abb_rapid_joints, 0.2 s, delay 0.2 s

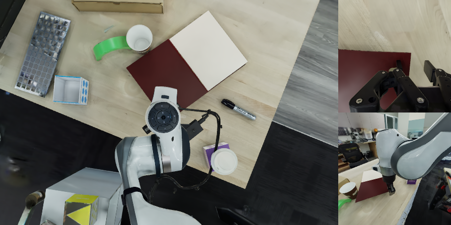R joints 47 36 -18 -103 19 139 -31, 563 347 68, 1 3 -100, -76 65 1, 44. Camera 552 320 1026, 4 1 -100, 21 -98 0
MoveAbsJ [47.4,36.3,-17.5,-102.6,19.1,139.0,-30.6], vmax, fine, tool0;
g_MoveTo 44.4;

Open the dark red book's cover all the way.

MoveAbsJ [47.8,39.0,-18.0,-100.4,18.2,138.1,-29.0], vmax, fine, tool0;
g_MoveTo 44.1;
